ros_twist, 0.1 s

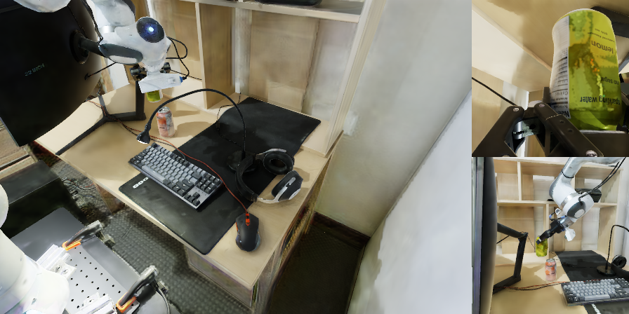R 669 350 232, 37 64 -67, -87 49 0, 64. Camera 94 -466 628, 62 44 -65, 58 -82 0

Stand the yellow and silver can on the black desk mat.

twist: {linear: {x: 0.217, y: -0.141, z: 0.058}, angular: {x: 0.02, y: -0.01, z: -0.82}}
gripper: {position: 0.063}
